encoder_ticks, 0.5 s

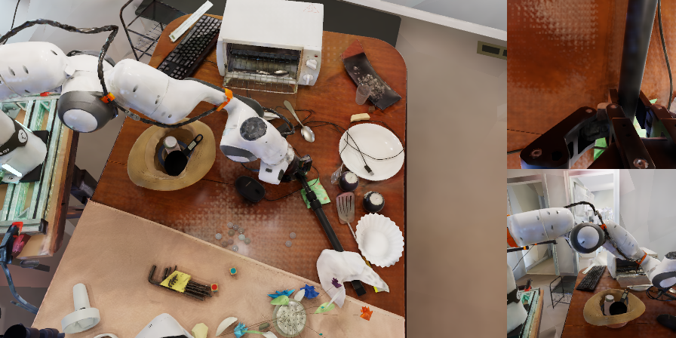R joints 1 81 -13 -52 27 160 54, 860 -94 22, 47 -3 -88, 85 28 44, 20. Camera 660 -554 1078, 4 43 -90, 100 -8 0
2064,2966,1905,1457,2350,3868,2659,20

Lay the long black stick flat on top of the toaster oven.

2065,2961,1903,1448,2349,3872,2660,0
